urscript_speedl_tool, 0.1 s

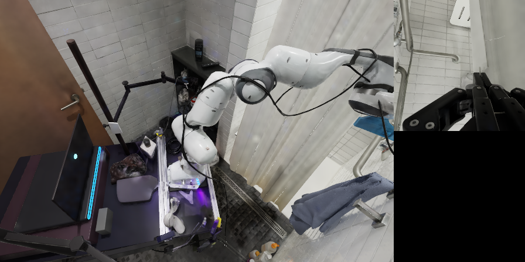R 757 578 588, 43 67 60, -82 1 58, 4. Camera 986, 0 78 63, 100 0 0

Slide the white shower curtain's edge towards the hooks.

speedl(in_tool([0.000, 0.000, 0.000, 0.00, 0.00, 0.00]), a=5)
rq_move(255)
